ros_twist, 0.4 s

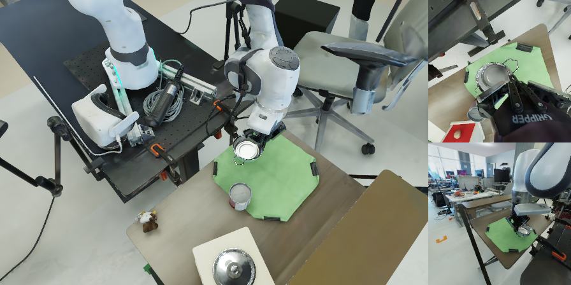R 473 148 65, -2 0 -100, 42 91 0, 7. Camera 760 -299 810, -43 37 -82, 65 76 0

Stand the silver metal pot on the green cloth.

twist: {linear: {x: -0.001, y: 0.003, z: -0.031}, angular: {x: 0.00, y: -0.01, z: 0.01}}
gripper: {position: 0.000}
